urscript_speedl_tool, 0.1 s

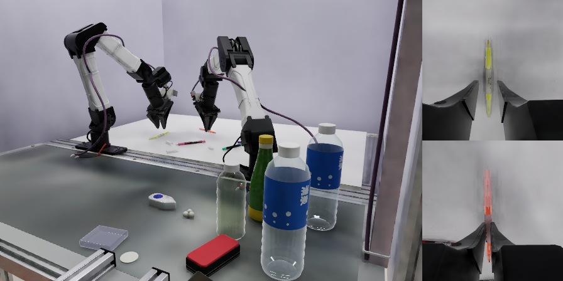R -19 284 1281, -19 93 31, 87 2 49, 9. L -216 276 1310, 23 84 49, 91 -1 -43, 30. Camera 325, 0 26 97, 100 0 0

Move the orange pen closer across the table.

speedl(in_tool([-0.048, 0.004, 0.069, 0.01, -0.03, 0.04]), a=5) # right
rq_move(255) # right
speedl(in_tool([0.000, 0.000, 0.000, 0.00, 0.00, 0.00]), a=5) # left
rq_move(167) # left
